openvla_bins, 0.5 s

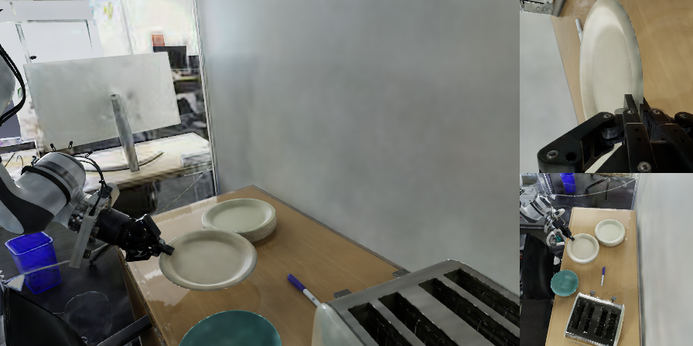R -216 184 773, 90 43 6, -43 83 36, 7. Camera 525, -6 -93 -36

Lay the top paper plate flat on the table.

129 146 135 128 128 128 1
